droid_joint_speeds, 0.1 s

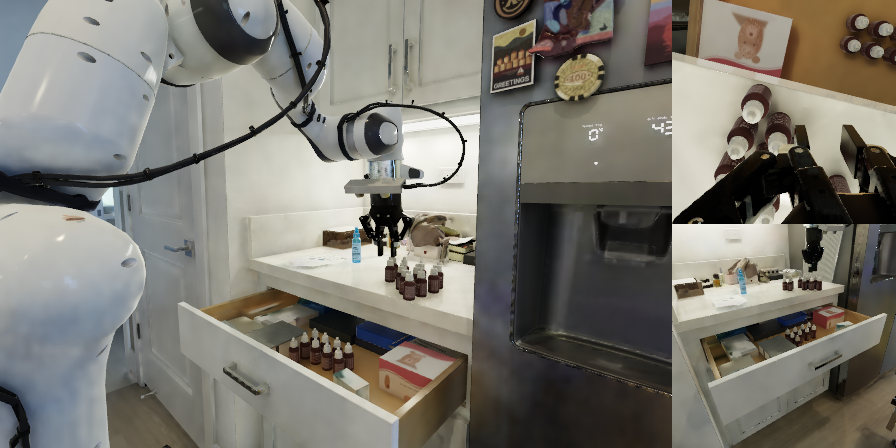R joints -8 22 -8 -93 1 117 -7, 650 -180 109, 2 -3 -100, 17 98 -3, 29. Camera -183 -369 278, 93 36 -12, 36 -93 0

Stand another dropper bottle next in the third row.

[-0.13, 0.19, 0.02, 0.22, 0.03, -0.05, -0.17, 0.67]
